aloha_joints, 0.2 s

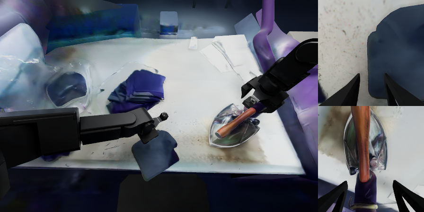R joints -79 54 107 -94 -12 63 19, 486 -318 189, 1 0 -100, 84 55 1, 74. L joints 39 -26 -90 90 48 16 -70, 417 81 29, -1 0 -100, -83 -56 1, 39. Torso joints 20. Base. Camera 218 25 636, 50 0 -87, 0 -100 0
[0.679, -0.453, -1.568, 1.569, 0.843, 0.271, -1.214, 0.39, -1.388, 0.944, 1.871, -1.637, -0.218, 1.095, 0.336, 0.74, 0.020, 0.000, 0.000, 0.000]

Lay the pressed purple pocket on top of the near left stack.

[0.685, -0.449, -1.571, 1.564, 0.843, 0.272, -1.214, 0.40, -1.389, 0.946, 1.871, -1.642, -0.222, 1.096, 0.337, 0.75, 0.020, 0.000, 0.000, 0.000]
